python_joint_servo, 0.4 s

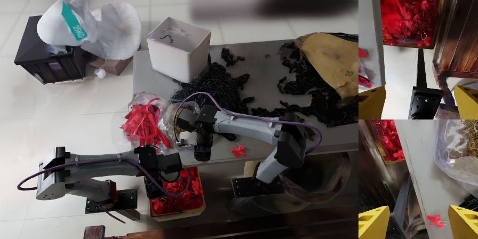R joints 58 91 71 -72 1 -20, 145 -84 124, 0 -3 -100, 98 -21 1, 66. L joints -81 75 51 -68 -1 0, 35 118 96, 1 3 -100, -99 -16 -2, 77. Camera -186 32 915, 52 -4 -85, -9 -100 -1
right.servo_j([1.012, 1.581, 1.243, -1.254, 0.018, -0.344])
right.gripper.move(0.066)
left.servo_j([-1.407, 1.313, 0.896, -1.179, -0.019, 0.005])
left.gripper.move(0.077)

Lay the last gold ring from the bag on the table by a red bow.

right.servo_j([0.894, 1.653, 1.349, -1.280, 0.010, -0.471])
right.gripper.move(0.061)
left.servo_j([-1.495, 1.447, 0.738, -0.916, -0.039, -0.126])
left.gripper.move(0.078)
